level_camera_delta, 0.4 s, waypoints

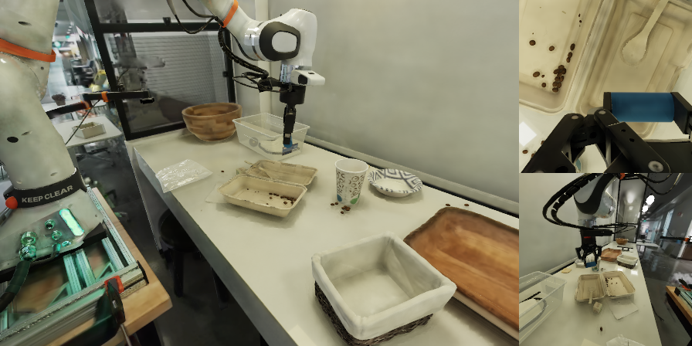R 72 275 773, -13 99 -3, 9 4 100, 59. Camera 430, -2 45 89, 100 5 0

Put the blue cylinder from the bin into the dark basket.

R536497327497549493459
